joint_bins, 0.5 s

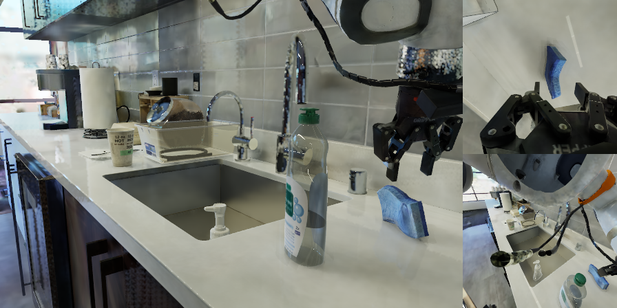R joints -36 30 -17 -92 31 125 -108, 504 -511 279, 30 8 -95, -63 77 -13, 60. Camera -181 -563 431, 85 49 -19, 50 -86 0

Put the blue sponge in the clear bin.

129 134 130 127 131 136 126 174
